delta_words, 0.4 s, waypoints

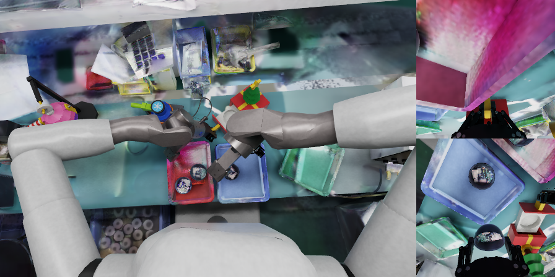R 115 712 176, 20 97 15, -66 2 75, 61. L -15 816 256, 33 91 25, -61 0 79, 12. Camera 855, -3 96 27, 100 4 0

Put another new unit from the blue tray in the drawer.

R left 3 up 16 away 10 ccw 3 close 41 L left 8 down 6 near 5 tipnear 1 tipleft 1 close 12
